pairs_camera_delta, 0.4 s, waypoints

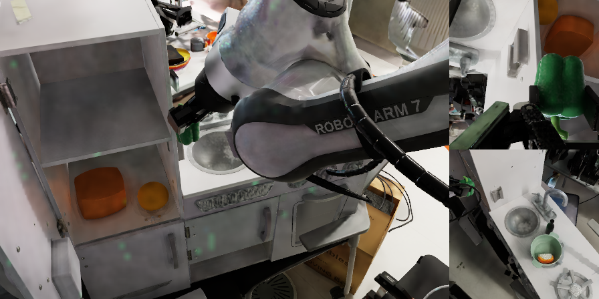R -59 -48 677, -43 31 85, -71 46 -53, 41. Camera 737, 0 -74 -67

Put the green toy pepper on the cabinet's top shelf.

position x=-151 y=+11 z=-9 rotation rx=+5.5 ry=+3.3 rz=+7.5 grip=-40
